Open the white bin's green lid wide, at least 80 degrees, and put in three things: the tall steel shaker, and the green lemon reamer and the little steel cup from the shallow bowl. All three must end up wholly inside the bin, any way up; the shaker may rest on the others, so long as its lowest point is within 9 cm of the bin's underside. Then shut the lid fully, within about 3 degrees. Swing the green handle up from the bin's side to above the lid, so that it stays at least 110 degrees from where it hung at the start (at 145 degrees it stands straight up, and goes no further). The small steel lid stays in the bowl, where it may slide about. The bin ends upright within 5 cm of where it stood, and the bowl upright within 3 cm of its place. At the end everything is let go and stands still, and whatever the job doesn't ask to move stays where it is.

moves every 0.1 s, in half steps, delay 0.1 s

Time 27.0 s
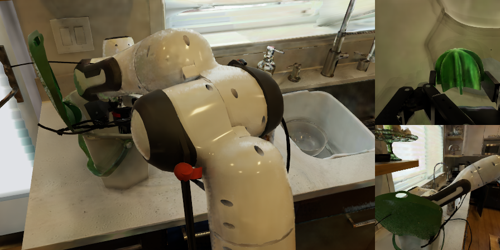C541 R460683423503595470459528587058e509576341

R501500488
R501500488
R500500490498498499514
R499500492500498500507
R497500493500498500507
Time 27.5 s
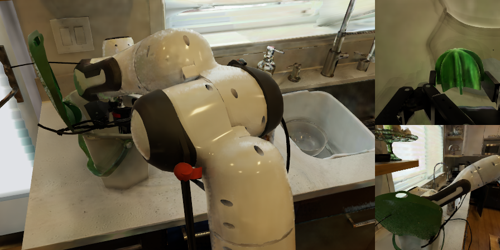C541 R461683422504595470459529587060e509576341

R499500494
R501500496
hold
hold
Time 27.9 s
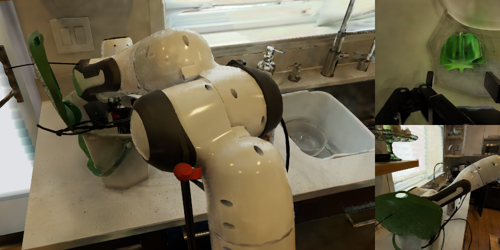C541 R460683422504595470459529586064e508576341

hold
hold
hold
hold
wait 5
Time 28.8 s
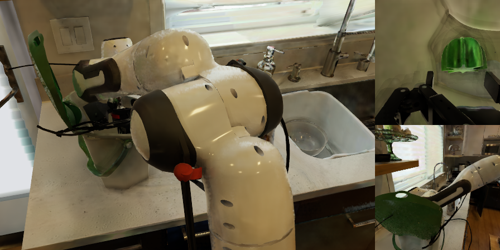C541 R460684421504595469459530586064e509576341

hold
hold
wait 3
R493472507505502506500
R486444512512502511500
